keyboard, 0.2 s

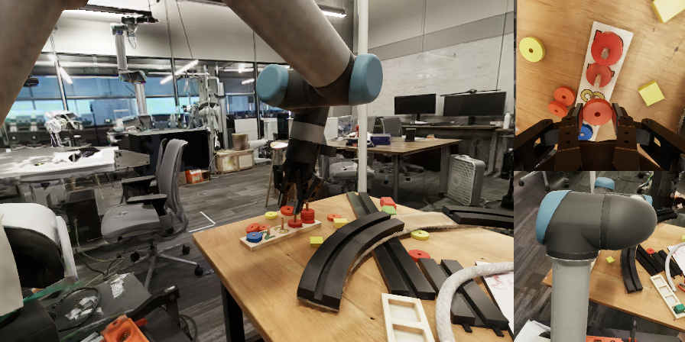R 69 222 615, -26 96 -6, 72 15 -68, 34. Camera 302, -1 22 98, 100 5 0

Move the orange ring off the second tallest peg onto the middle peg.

> a6 f2 w2 k4 e6 l1 x17
